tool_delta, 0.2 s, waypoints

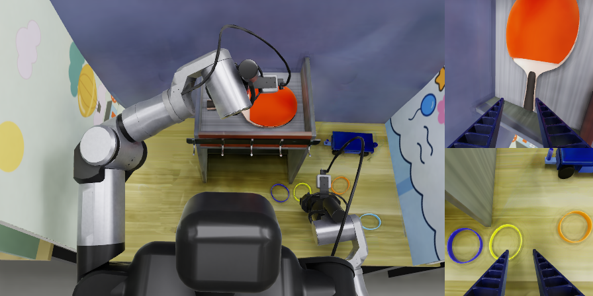R 295 1191 356, 1 77 64, 100 1 -2, 35. L 21 814 524, 14 86 48, 7 48 -88, 46. Camera 1255, -1 91 41, 100 2 0

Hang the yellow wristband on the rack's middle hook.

R499501505500500500499 L500500500500500500501
